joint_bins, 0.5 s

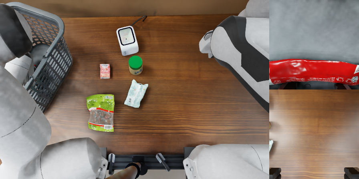R joints -1 -37 -1 -158 1 120 44, 335 -257 338, 0 2 -100, -2 -100 -2, 78. L joints 16 32 17 -132 -49 150 18, 393 519 39, 6 -23 -97, 97 23 1, 44. Camera 26 26 902, 32 2 -95, 0 -100 -2

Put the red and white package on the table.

128 128 128 128 128 128 128 255 120 110 140 121 154 115 130 167
